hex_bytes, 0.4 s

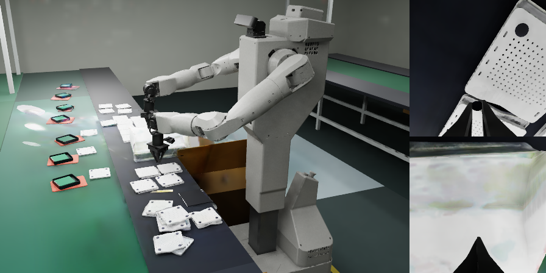R -311 714 2111, -8 100 -3, -93 -8 -36, 0. L -239 832 1918, -1 100 1, 77 1 -64, 10. Camera 876, 0 34 94, 100 0 0

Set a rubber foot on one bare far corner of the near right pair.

800800800800800800FFF7FF7FF802800800800EFE
